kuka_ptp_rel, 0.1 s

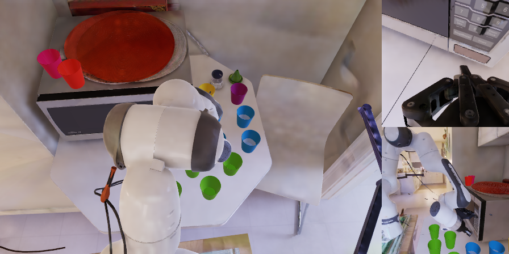R joints -15 22 -4 -137 112 147 33, 528 -124 68, 64 28 -72, 40 -92 -1, 0. Camera -96 -73 1093, 54 -7 -84, -13 -99 0

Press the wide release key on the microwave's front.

GRIP(0.1)
